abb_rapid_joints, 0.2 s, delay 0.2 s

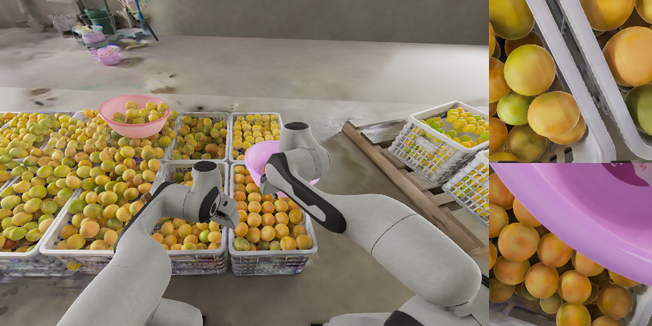R joints 5 -15 22 -116 8 95 46, 395 -69 451, -12 -2 -99, 40 -91 -3, 68. L joints -6 -38 -11 -149 -11 105 56, 303 189 357, -13 -3 -99, -37 -93 8, 48. Camera -69 64 1083, 69 3 -72, 6 -100 1
T_ROB_R: MoveAbsJ [4.8,-15.0,22.1,-115.9,7.5,94.9,45.8], vmax, fine, tool0;
T_ROB_R: g_MoveTo 68.5;
T_ROB_L: MoveAbsJ [-6.5,-37.8,-10.6,-149.2,-10.5,104.8,55.9], vmax, fine, tool0;
T_ROB_L: g_MoveTo 48.3;

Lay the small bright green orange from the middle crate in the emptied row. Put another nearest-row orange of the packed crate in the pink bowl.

T_ROB_R: MoveAbsJ [7.0,-18.8,23.2,-125.7,6.2,97.5,40.9], vmax, fine, tool0;
T_ROB_R: g_MoveTo 68.9;
T_ROB_L: MoveAbsJ [-6.2,-37.6,0.1,-154.3,-9.2,110.6,78.0], vmax, fine, tool0;
T_ROB_L: g_MoveTo 50.6;
